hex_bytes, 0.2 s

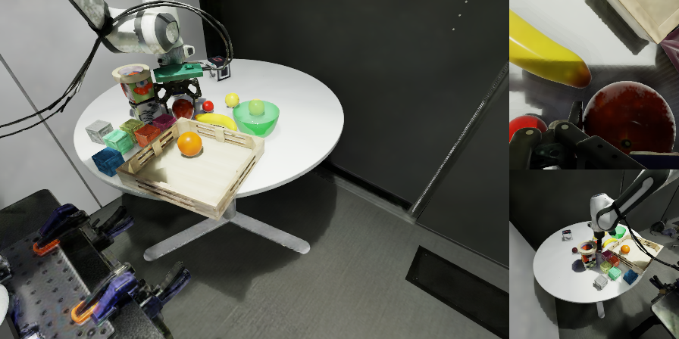R -257 445 781, -1 100 -2, -94 -2 -34, 88. Camera 490, -1 68 73, 100 1 0

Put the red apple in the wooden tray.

7FC7FC7FE8088027FA000
